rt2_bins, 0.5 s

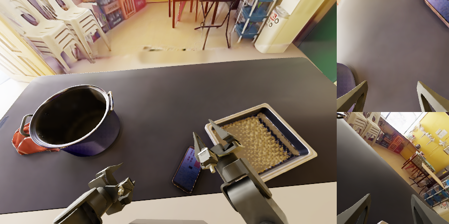R 484 -119 223, 92 38 -9, 35 -69 64, 56. L 382 123 100, 67 -32 -67, -71 -55 -45, 68. Camera 322 -28 564, 55 3 -84, 0 -100 -3

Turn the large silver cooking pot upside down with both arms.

0 136 154 126 93 111 158 143 121 184 142 149 99 101 108
